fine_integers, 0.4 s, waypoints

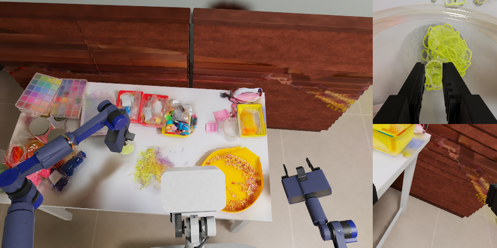R 434 -425 99, 92 1 -38, 14 -94 31, 82. L 576 255 63, -2 -4 -100, -98 22 1, 13. Camera 79 13 1216, 44 -1 -90, -4 -100 0
43407,-42484,9878,24285,4314,16243,8200,57564,25535,6294,19388,-24246,270,1274

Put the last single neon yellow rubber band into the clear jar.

43409,-42493,9880,24288,4307,16260,8200,57481,25551,5526,19418,-24285,394,0
